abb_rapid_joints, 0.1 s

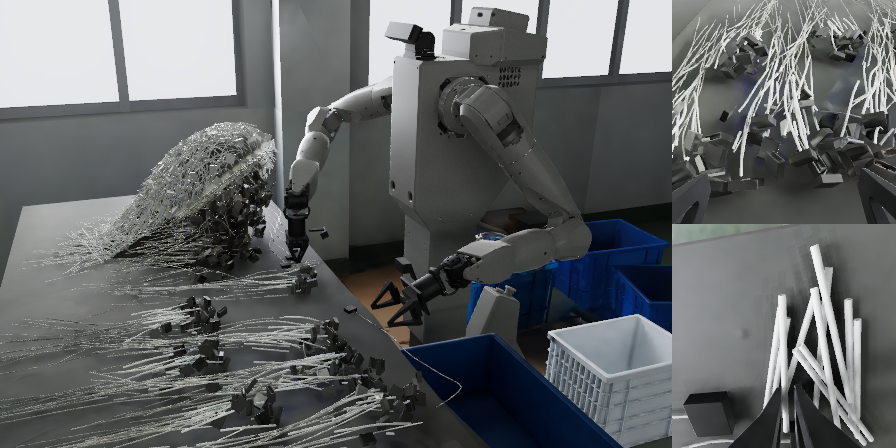R joints -50 -60 89 111 43 21 65, 402 -222 17, 0 0 -100, 15 99 0, 8. L joints -38 12 28 -123 19 23 16, 392 450 146, 93 2 -38, 1 -100 -2, 89. Camera 968 1699 872, -32 -88 -34, -94 34 0
T_ROB_R: MoveAbsJ [-50.1,-59.9,89.0,111.4,42.7,21.3,65.2], vmax, fine, tool0;
T_ROB_R: g_MoveTo 8.2;
T_ROB_L: MoveAbsJ [-37.7,12.5,28.3,-123.3,18.9,23.4,16.4], vmax, fine, tool0;
T_ROB_L: g_MoveTo 88.9;

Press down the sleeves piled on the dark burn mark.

T_ROB_R: MoveAbsJ [-50.4,-60.1,88.9,111.7,42.3,21.3,65.5], vmax, fine, tool0;
T_ROB_R: g_MoveTo 7.4;
